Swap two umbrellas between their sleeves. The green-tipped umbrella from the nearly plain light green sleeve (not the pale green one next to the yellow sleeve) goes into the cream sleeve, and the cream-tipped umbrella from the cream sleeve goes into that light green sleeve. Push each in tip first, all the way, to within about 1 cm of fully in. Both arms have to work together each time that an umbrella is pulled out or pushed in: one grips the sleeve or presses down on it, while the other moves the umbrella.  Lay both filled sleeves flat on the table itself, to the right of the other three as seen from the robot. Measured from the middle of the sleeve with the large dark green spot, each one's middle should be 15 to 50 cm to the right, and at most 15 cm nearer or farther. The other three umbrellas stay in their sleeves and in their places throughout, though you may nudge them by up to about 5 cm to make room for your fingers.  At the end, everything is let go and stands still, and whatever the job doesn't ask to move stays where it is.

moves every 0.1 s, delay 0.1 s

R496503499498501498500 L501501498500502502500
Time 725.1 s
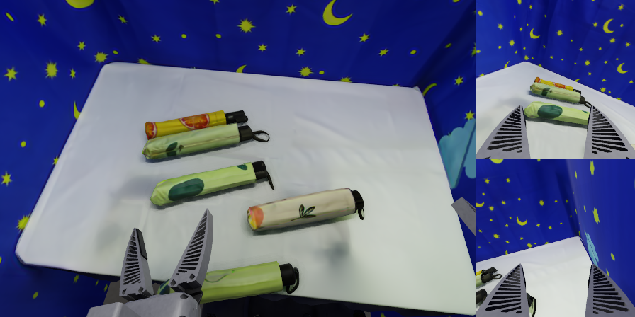C563 R602601279498535594595529491119e572553121 L471606274495537593594470517119e492552113

R491506499496501495500 L502501497500504504500
R481513497493502489500e524491486 L505503492500509508500e464487492
R473519495490504485500e529496486 L507505489500512511500e451481491
R465518493491501482500 L510508485500517515492
R465515494493499480500 L510508483501519518492
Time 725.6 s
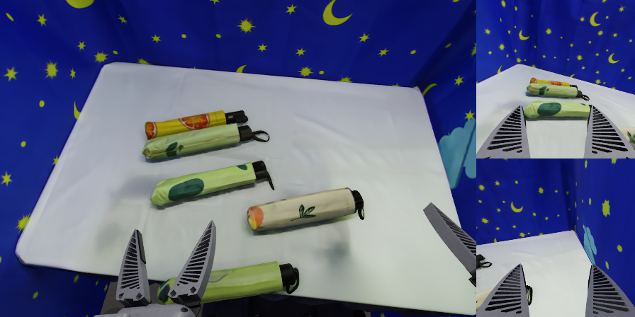C563 R594606277510544589598511483119e578551118 L473607271503537593598483504117e481547111

R468512493499494479493 L512508482501521519492
R473507493504491479493 L512508481500521519500
R473503491507487478491 L512508482500522519494
R474501490508485478495 L512508482500522520500
R475500489509484478492 L512509482500522520493
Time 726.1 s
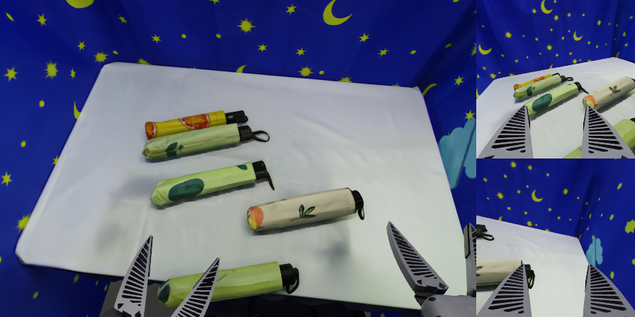C563 R581610273514535593596474495108e592553116 L477611262522541588593517469104e466537110

R476501488509484477495 L512508481500522519495
R475502488510484476491 L512508481500522520494
R476501489510484476494 L512508481501522520500
R477501489510484476492 L512508481501522519494
R477500489510484476495 L511508481500522519496
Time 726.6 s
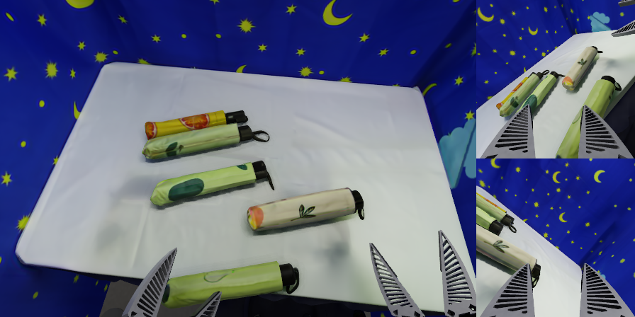C563 R568611266496513599573433512092e609555118 L482615252538554575559549436092e453529113

R477501489510484476491 L511508481500521518493
R477501490510484476494 L512507482500521518495
R478502490509484476492 L511506483500518516495
R480501489509485477495 L511505485500515513500
R479503489509485477491 L508504489500510509500
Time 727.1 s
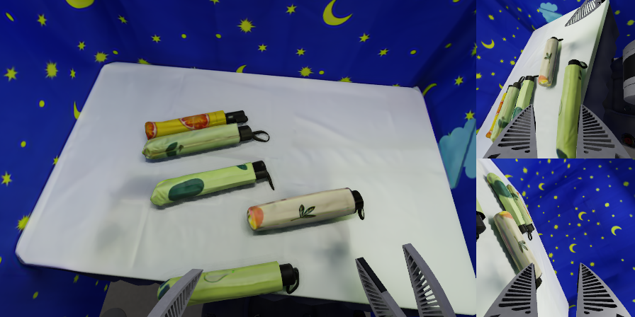C563 R558610261474502597540409513078e620557122 L486619245542565563523560423083e446523116

R479504489509486477494 L505502493500507506500
R482503490508488481493e513499506 L503501496500504503500
R484502492506489484500 L502500498
R488502494504492488500
R492501495503495493500
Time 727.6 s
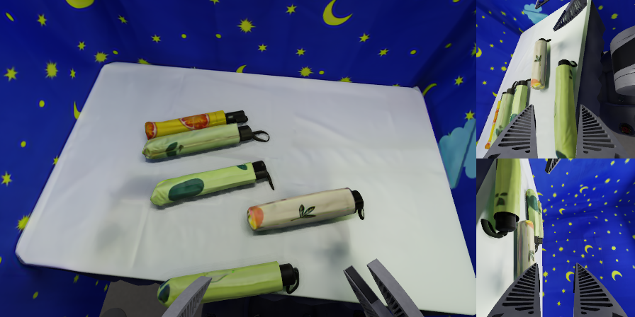C563 R548611256454501589506400504066e628557126 L487620243542568560512561422082e444521117

R498501498501498496500
hold
hold
hold
hold
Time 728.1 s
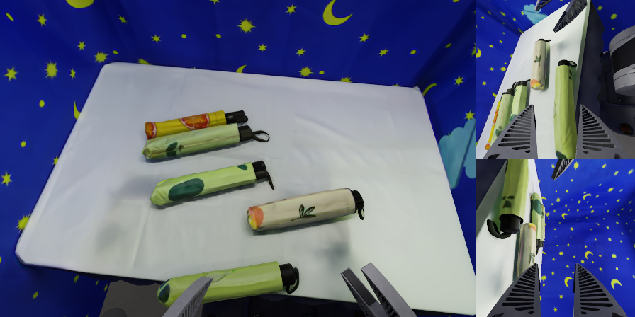C563 R547611255451501587501400502066e629557126 L487619243542569559512561421082e443522118

L502503501498500500500
L503506502497500499500
L506511507494500498500
L508517509491500498500
L511519512490500499500
L512520513489500499500
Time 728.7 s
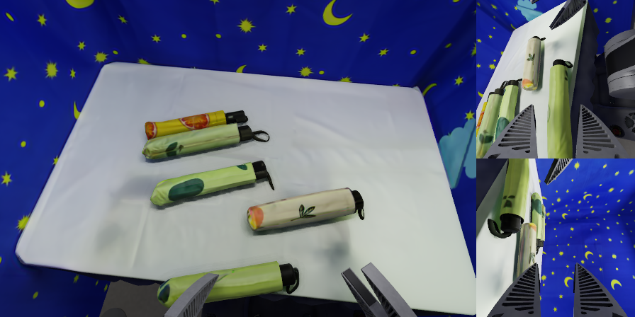C563 R547611255451502587501400502066e629557126 L491627244544575550512550414082e435530125

L512518514490500499500
L511518514491500499500
L509516512494500499500
L506513512
L504509508
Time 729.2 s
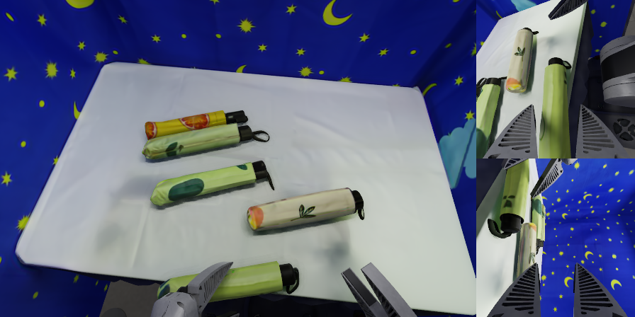C563 R547611255451502587501400502066e629557126 L497635249546580539513537408082e425542139

L501506506
L500504504
L499502503
L498501503
L498501502
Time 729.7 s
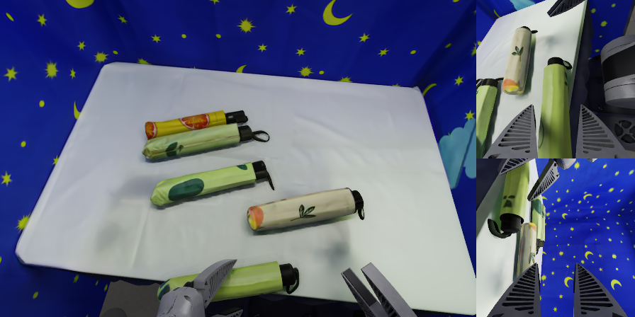C563 R547611255451502587501400502066e629557126 L497637250546580539512537408082e424544142

L498501502
L498501502
L499501501
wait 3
L500500501500500500460
L500501501500500500460
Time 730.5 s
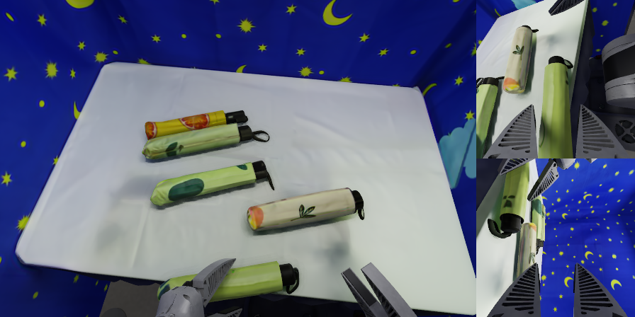C563 R547611255451502587501400502066e629557126 L497637250546580539513537408072e424544142

L500501500499500500472
L500500500499500500479
L500495500502500500479
L500491499504500501479
L502479500508500501490
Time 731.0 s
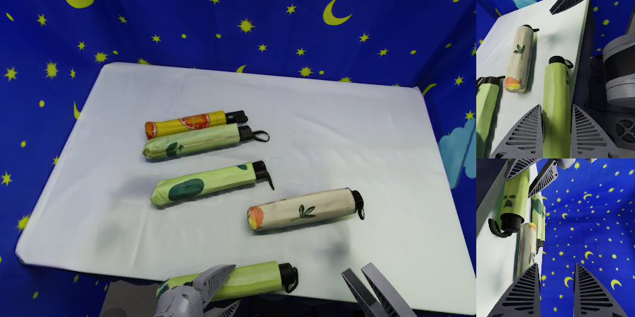C563 R547611255451502587501400502066e629557126 L496636251545580540513539409055e425543141

L503470500511500501490
L505465502514503500490
L506464504515505500490
L511470510513511499490
L515475516510515499490
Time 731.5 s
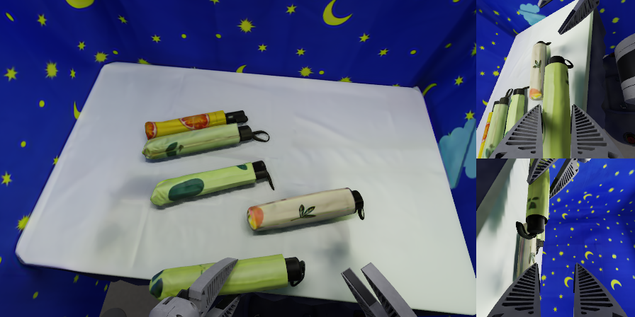C563 R547611255451502587501400502066e629557126 L498620253547569555506559420055e428536134

L518481525509521499490
L522486529508525499490
L521488532508526499490
L521488533508527499490
L519489529506524500490
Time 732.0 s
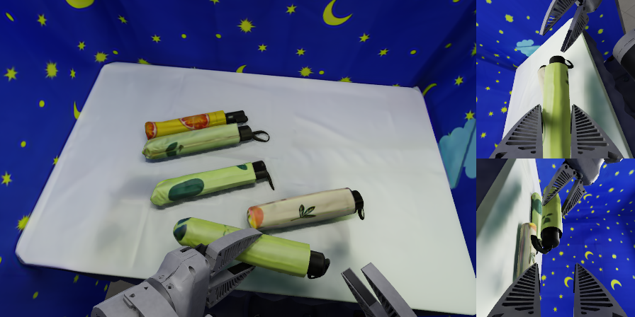C563 R547611255451502587501400502066e629557126 L506615265567562542481568429055e418539153

L515488528506520500490
L511489520505514500490
L506491515504509500490
L505493507503504500490e500502512
L502495503e501507501
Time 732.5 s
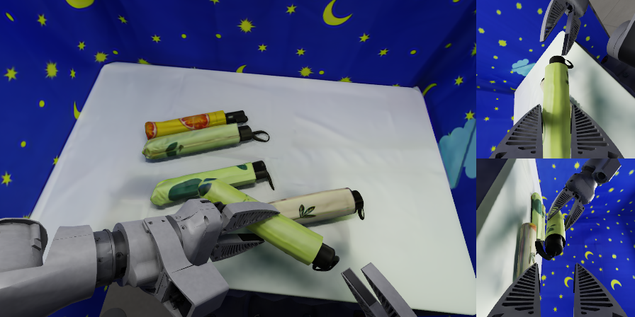C563 R547611255451502587501400502066e629557126 L512612275576559527464572441055e411535180

L502496501
L501498500
L501498500
hold
hold
hold
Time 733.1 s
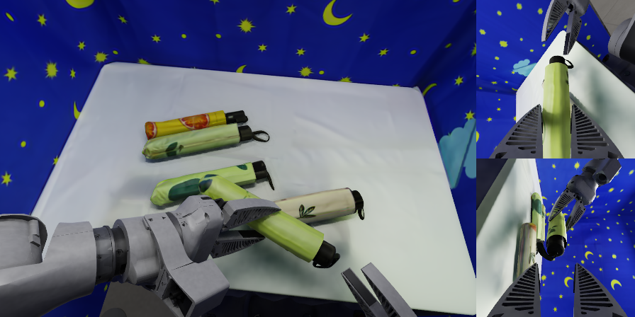C563 R547611255451502587501400502066e629558127 L512611275576559528464573442055e411536180

hold
R496501503
R492501506
R484500512501500501500
R479500517
R478499518501499502500
R479498515
